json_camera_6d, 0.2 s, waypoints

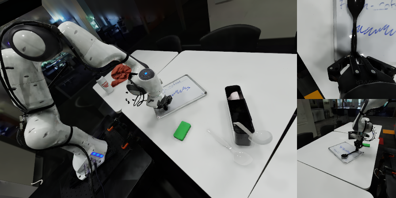R 113 56 806, 36 48 80, 88 -47 -11, 17. Camera 620, -42 -66 -63
{"arm": {"position": [0.113, 0.056, 0.806], "rotation": [-0.324, -0.739, 0.591, 0.876, -0.470, -0.108], "gripper": 0.017}}

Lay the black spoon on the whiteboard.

{"arm": {"position": [0.115, 0.057, 0.808], "rotation": [-0.324, -0.742, 0.587, 0.878, -0.467, -0.105], "gripper": 0.000}}
